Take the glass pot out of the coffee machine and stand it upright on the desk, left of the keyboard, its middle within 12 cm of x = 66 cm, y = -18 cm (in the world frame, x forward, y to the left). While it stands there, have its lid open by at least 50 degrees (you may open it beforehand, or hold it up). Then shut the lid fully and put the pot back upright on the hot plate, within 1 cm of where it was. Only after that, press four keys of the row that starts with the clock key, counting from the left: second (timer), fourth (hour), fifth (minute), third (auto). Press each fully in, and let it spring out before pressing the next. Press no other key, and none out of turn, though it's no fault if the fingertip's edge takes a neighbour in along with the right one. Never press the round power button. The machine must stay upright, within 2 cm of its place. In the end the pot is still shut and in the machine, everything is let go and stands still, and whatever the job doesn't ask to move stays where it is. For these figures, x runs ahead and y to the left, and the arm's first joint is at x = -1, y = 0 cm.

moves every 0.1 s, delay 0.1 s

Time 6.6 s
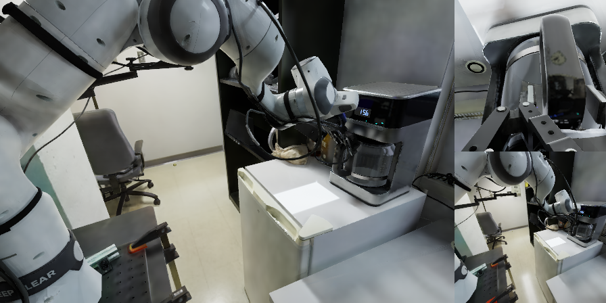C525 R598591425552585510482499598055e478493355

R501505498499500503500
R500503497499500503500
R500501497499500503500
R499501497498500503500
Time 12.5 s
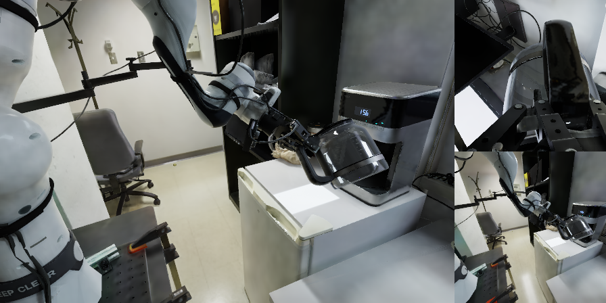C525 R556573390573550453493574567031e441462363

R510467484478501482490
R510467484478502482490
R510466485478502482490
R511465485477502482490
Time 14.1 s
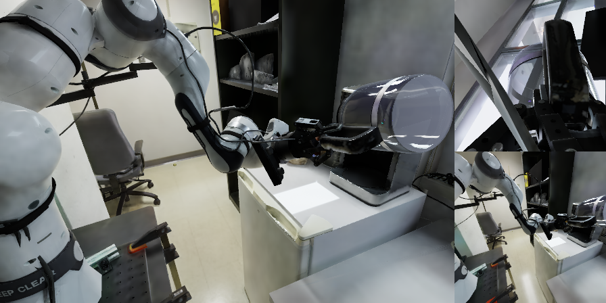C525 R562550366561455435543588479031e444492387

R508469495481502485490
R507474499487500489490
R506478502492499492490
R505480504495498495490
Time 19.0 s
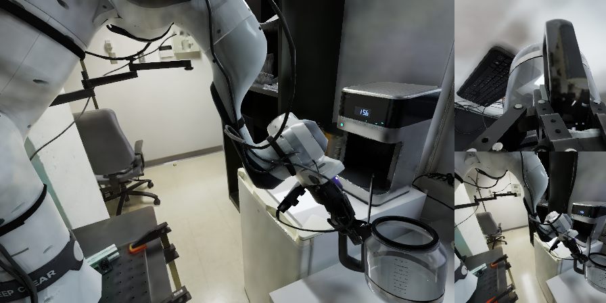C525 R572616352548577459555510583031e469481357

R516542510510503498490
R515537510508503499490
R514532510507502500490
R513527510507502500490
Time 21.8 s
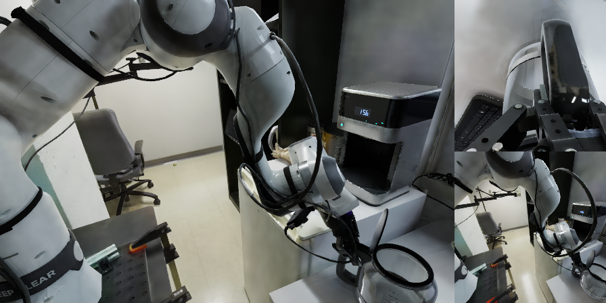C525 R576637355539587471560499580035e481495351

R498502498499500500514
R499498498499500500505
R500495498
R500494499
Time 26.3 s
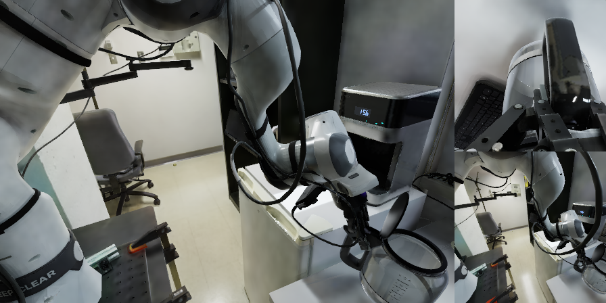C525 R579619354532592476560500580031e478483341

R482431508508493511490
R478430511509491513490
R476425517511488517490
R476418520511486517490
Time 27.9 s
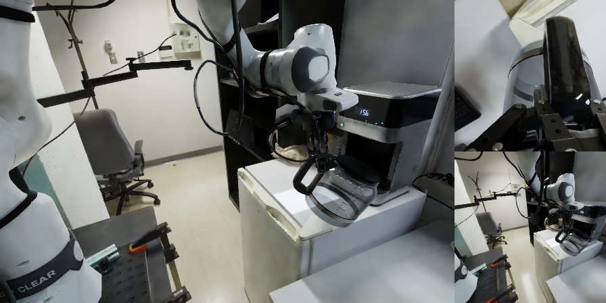C525 R558584387514599496521501598031e462462333

R494489529499491485490
R498489528500489483490
R500489527500489483490
R502492525501488483490
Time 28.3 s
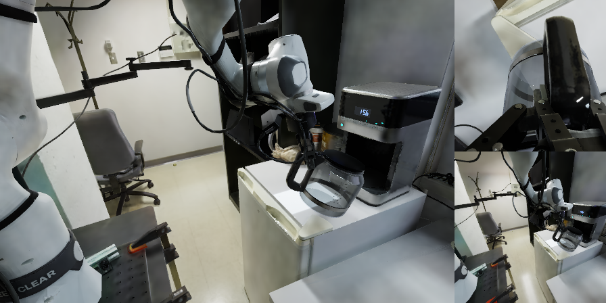C525 R554587397525597496510502600031e461462337

R506493522502488484490
R509494519503488485490
R509493514503491488490
R510494513503492489490
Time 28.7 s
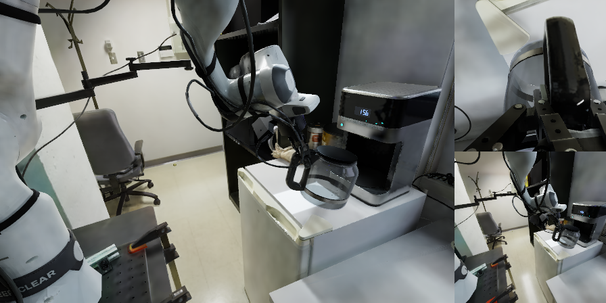C525 R554589402536593499497502600031e460462340

R510493512504493490490
R510493513504493491490
R510493513505493491490
R510493514505492491490
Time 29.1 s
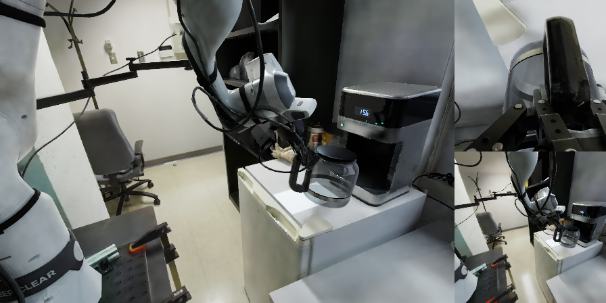C525 R556591403542591502490503599031e461464342

R510493514505492491490
R508491513504494493490
R507489513504497495490
R507487513504498496490
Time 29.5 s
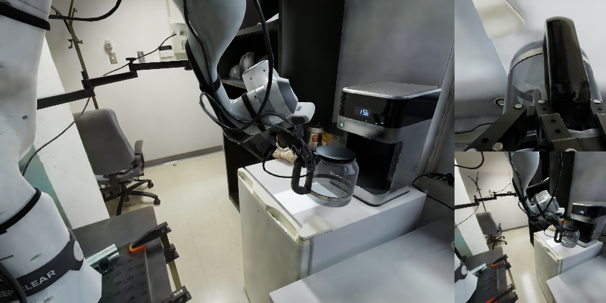C525 R557593404546589505484503599031e462465343

R507485513504498496490
R508485512504499496490
R508485511504499496490
R507487509503499496490
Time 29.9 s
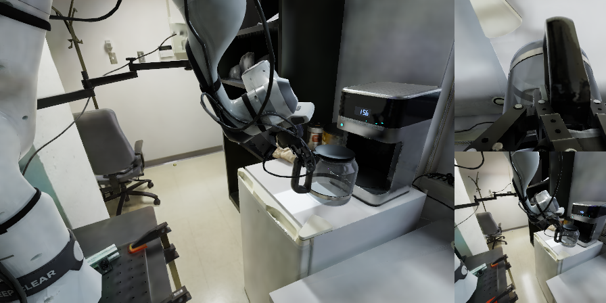C525 R558592405547588506483502599031e462465343

R504491505502499497490
R501495502
R499497500
R498498499
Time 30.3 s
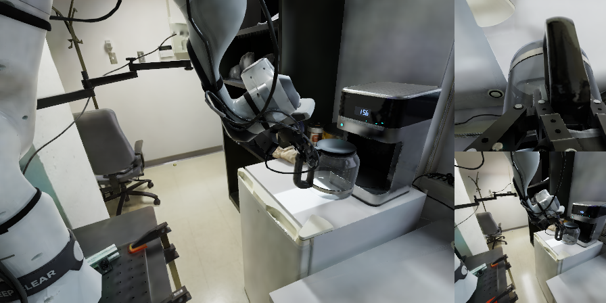C525 R559590407549586509482500598031e462465344

R498498498
R510499503499501499490
R522499508499501497490
R535501514499501497490
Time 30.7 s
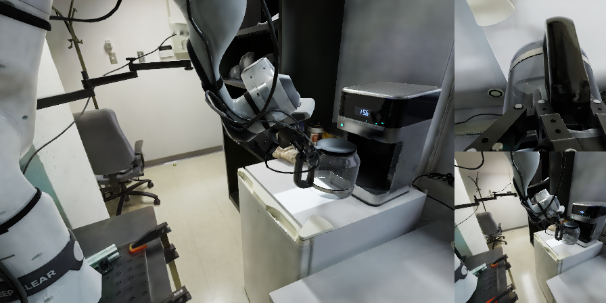C525 R560589408550586509482500598031e462465344

R544505519
R544510520
R546514522
R547514523
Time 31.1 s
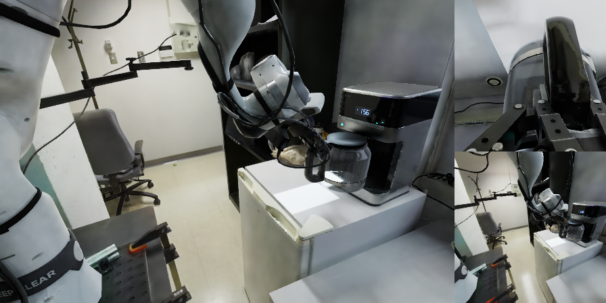C525 R570587411553584509483500599031e465469346

R546512522
R547511521
R546510519
R540510516
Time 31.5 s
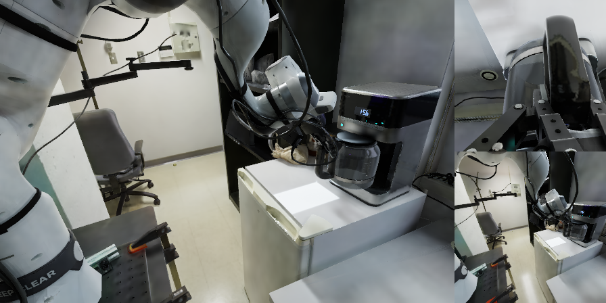C525 R581588417554584508483501599031e471477348

R535511514
R530511512
R525511510
R521511508
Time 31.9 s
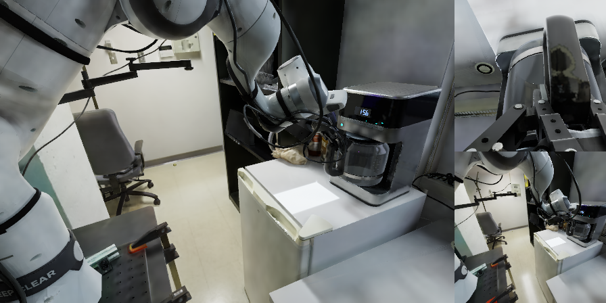C525 R590588421554584508483502599031e476484350

R517510506
R514510504500500503490
R513510503500500503490
R513510503499500503490
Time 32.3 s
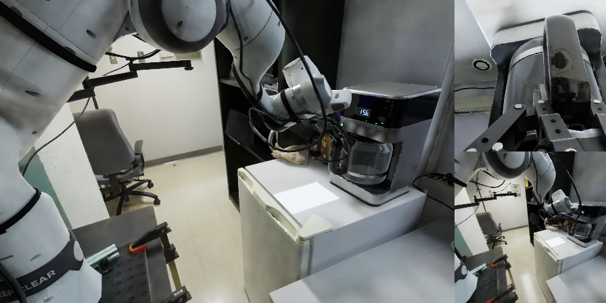C525 R594589423555583508483502599031e478488351

R513511503499500504490
R512511503500500504490
R509510502500500504490
R506510500500500503490
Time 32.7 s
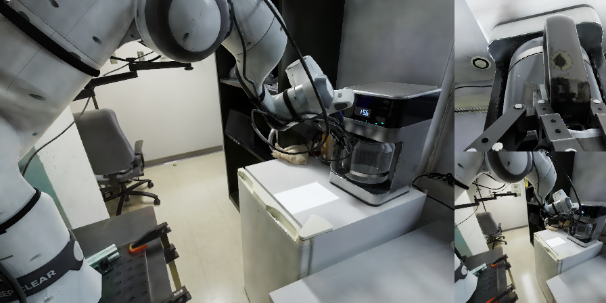C525 R597589424555583508483502599031e479491351

R505510499500500503490
R503510498500500504490
R503509498500500504490
R503508498500500503490
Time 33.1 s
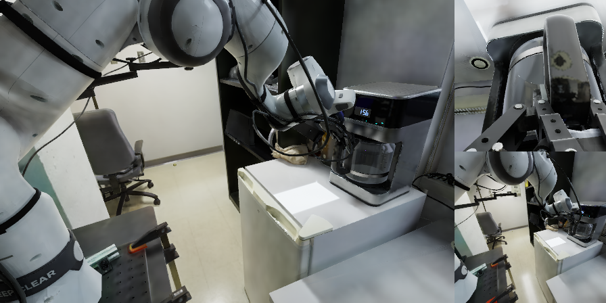C525 R597590424554584508483502599031e480492352

R502506499
R501504500
hold
hold
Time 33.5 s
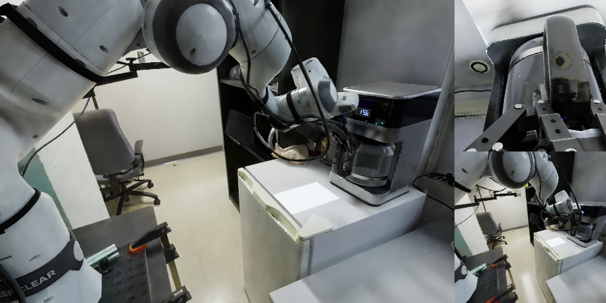C525 R599591424552585508483501599031e481494351

R498500500
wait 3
R499502498
R499504498
R499504498499500500530
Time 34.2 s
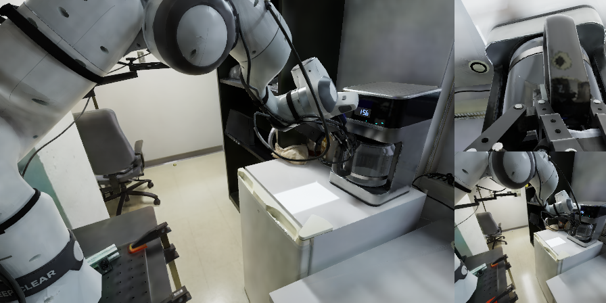C525 R598591424552585508483501599031e481495351

R499504498499500500530
R499504498499500500530
R498505498499500500521
R496508497499500501512
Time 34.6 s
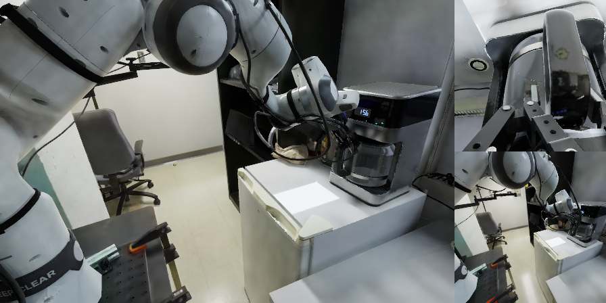C525 R599590425553584508483501599053e481495351

R496508497
R496508497
R496506497
R497504498
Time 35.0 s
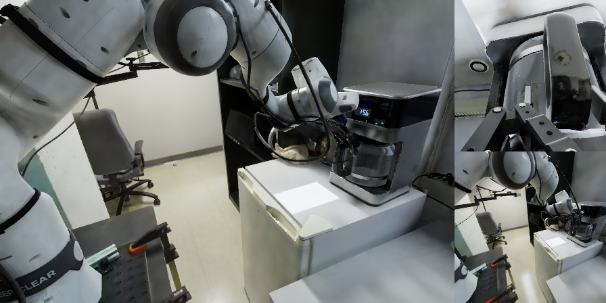C525 R599592424552585508483501599060e481495351

R498501499
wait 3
R496492499
R492485498
R485475497
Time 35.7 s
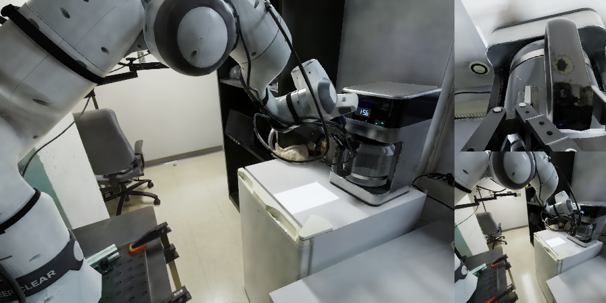C525 R598592424552585508483502598060e480494351

R479466496
R472457494
R467452493
R465449493501502499500
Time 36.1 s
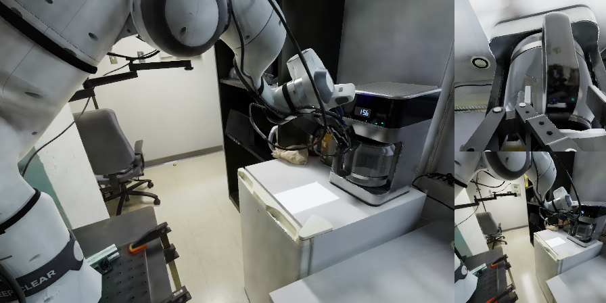C525 R595584424553584508482502598060e477487350

R463448494502502497500
R475458501504503490460
R487468508505502483460
R494483507505501486460
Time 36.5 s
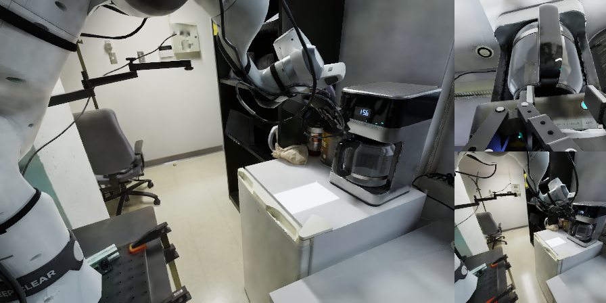C525 R589569424559581508483502599052e470476349

R495496506504500492460
R496500503503500497463
R498498502503499499473
R498497503503499499482
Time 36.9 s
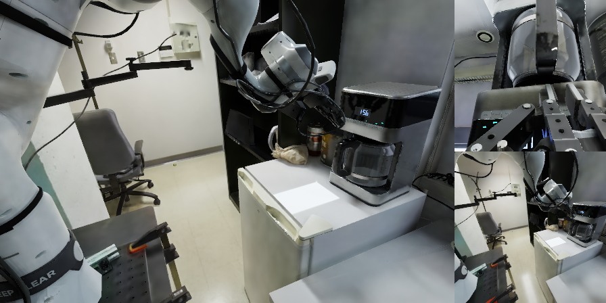C525 R588567425566575508485502599013e466473351

R497497504503499499492
R497498502
R497499501
hold
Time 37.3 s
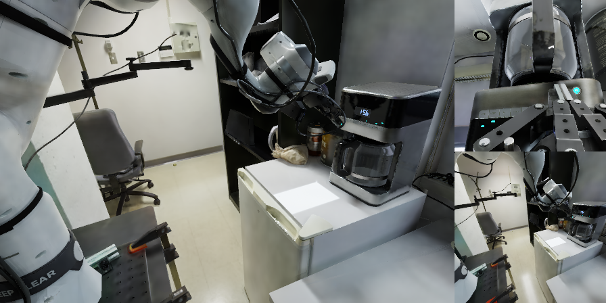C525 R588566426566574510484500599000e466473351

hold
hold
hold
hold
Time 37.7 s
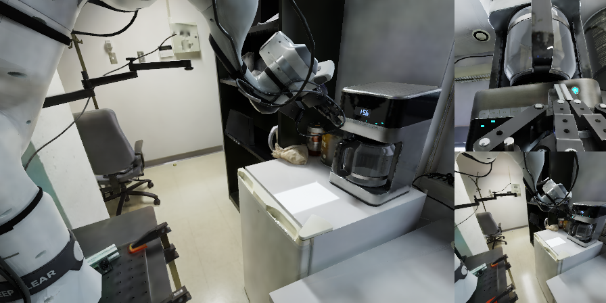C525 R587566426566574511484500599000e466472351

R507500503
R512500505
R513500506
R516501508
R517503510
R517505511
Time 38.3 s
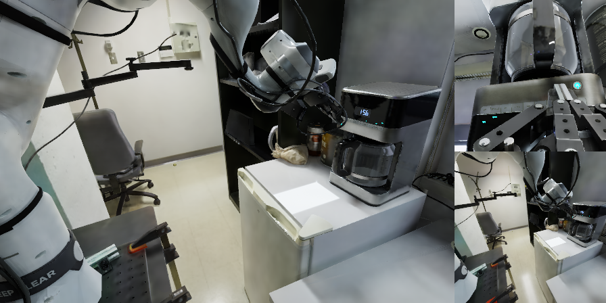C525 R589565426567574511485499599000e466473351

R516506510
R515506510
R514506509
R513506509
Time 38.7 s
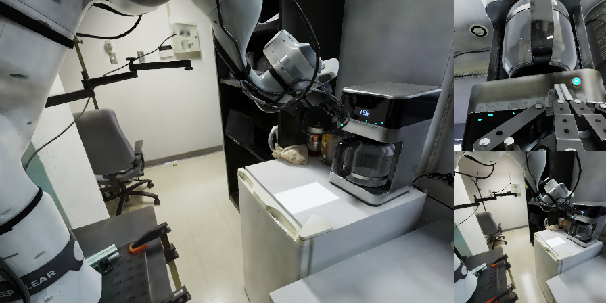C525 R591565427567573512484499599000e468474351

R514506508
R515506509
R514506507
R512506507
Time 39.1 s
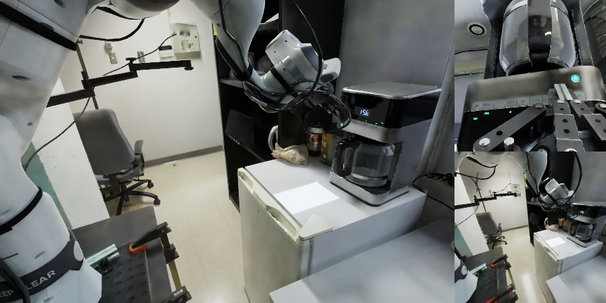C525 R592564428567573512484499599000e469476352

R510506506
R508506505
R508506504
R507506504
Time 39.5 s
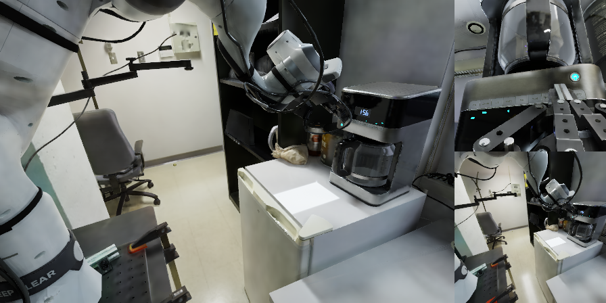C525 R593565429567573512484499599000e469477352

R507505504
R506503504
R505501503
R505499502
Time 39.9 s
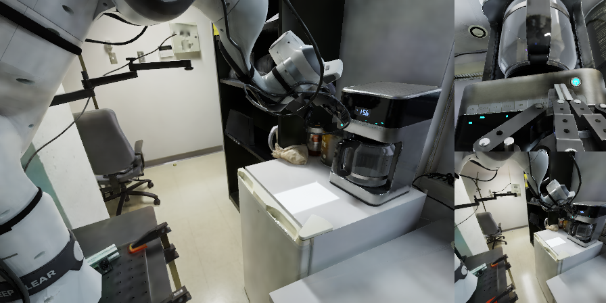C525 R594566429566575510485500599000e470478352

R491498496
R478498489
R477499489
R481497478
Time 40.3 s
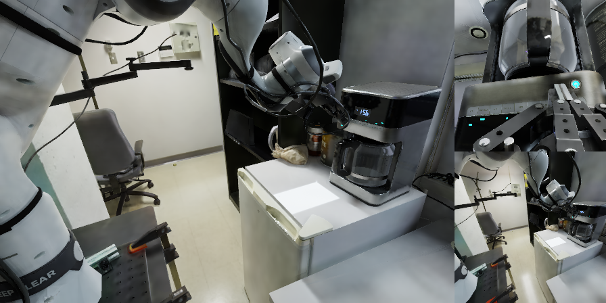C525 R593567429565575510484500599000e470478352

R488494470
R491492471
R498492477
R501493484
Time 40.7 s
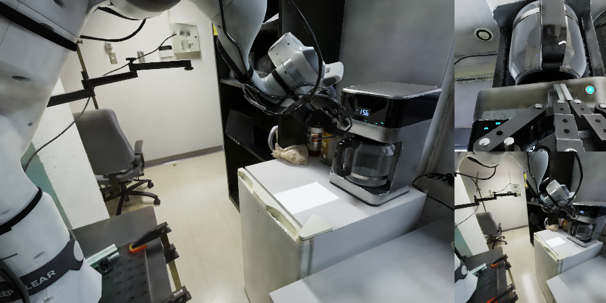C525 R593568423566575509485501599000e469476351

R503494489
R504495495
R505495500
R504495504
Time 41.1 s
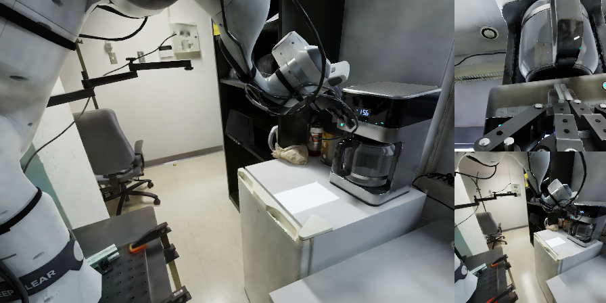C525 R595567420566575508486501599000e470476349

R504497505
R504499505
R504499504
R504499504
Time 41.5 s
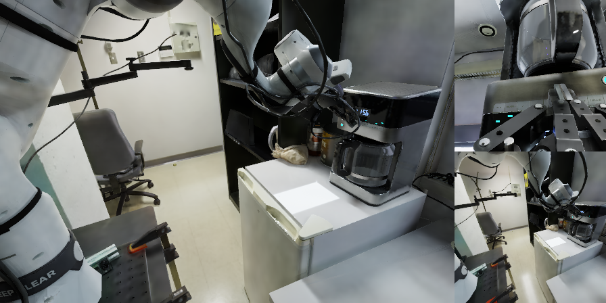C525 R596566421566574509485501599000e470476349

R504499503
R504499503
R503499502
R503499502
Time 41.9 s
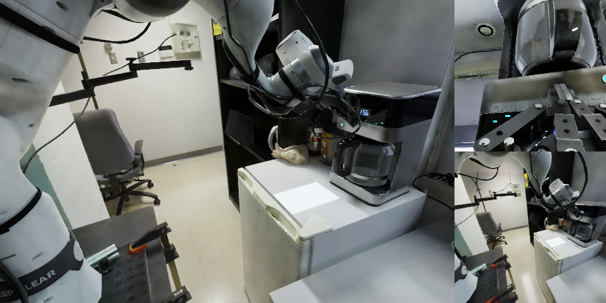C525 R597566421566575510485500599000e471477350

R503499502
R503498502
R503498502
R503499502
R503499502
R503498502
R490498496
R478498491
R477498490
R479497483
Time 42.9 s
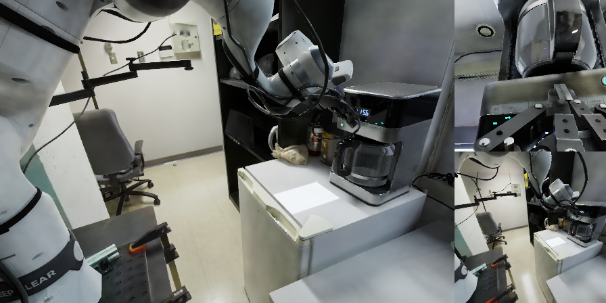C525 R596567421565575510484500599000e471477349

R484494476
R493493480
R499493487
R500493494
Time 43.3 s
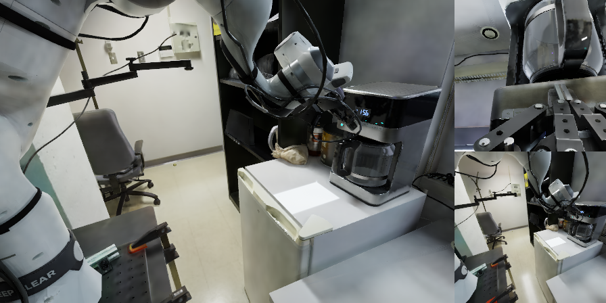C525 R596568417566575509485501599000e470475348

R502494499
R503494502
R504495503
R504497504
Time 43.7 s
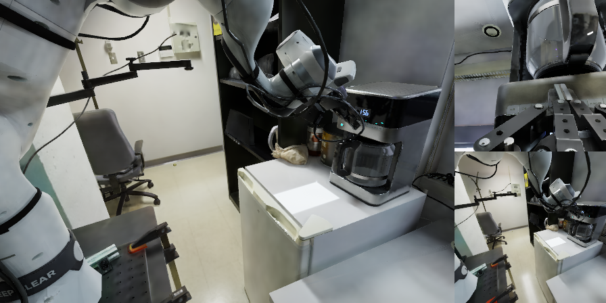C525 R597566417566575509485501599000e470475348

R504499504
R504500503
R504499503
R504499502
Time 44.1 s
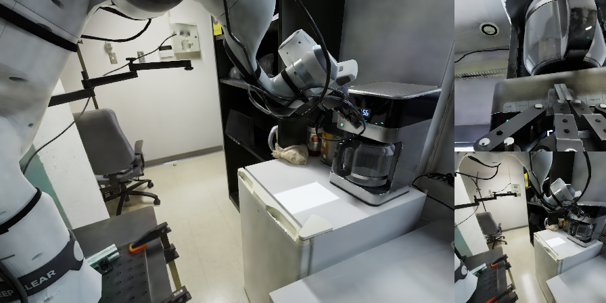C525 R598566418566574510485500599000e471476348

R505499502
R504499502
R504498501
R504498501
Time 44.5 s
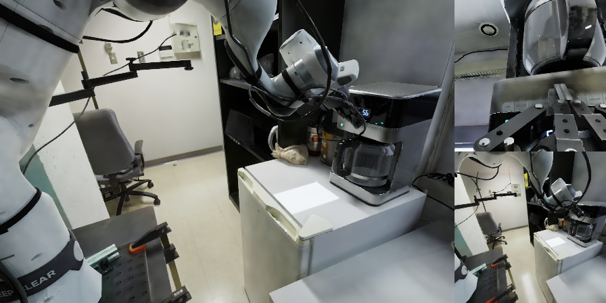C525 R599566418566575510484500599000e471477348

R504498502
R504498502
R504498501
R504498501
R504498501
R490498495
R477498489
R470498499
R466497507
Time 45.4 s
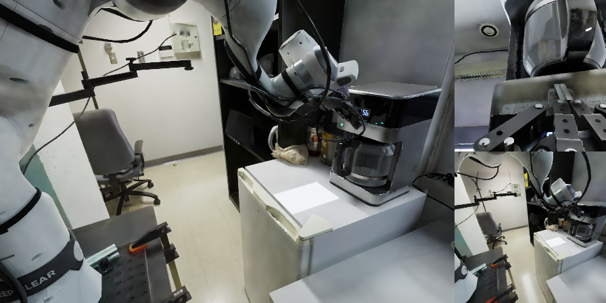C525 R598567418565575510484500599001e471477348

R470494509
R480492511
R491492508
R497493504
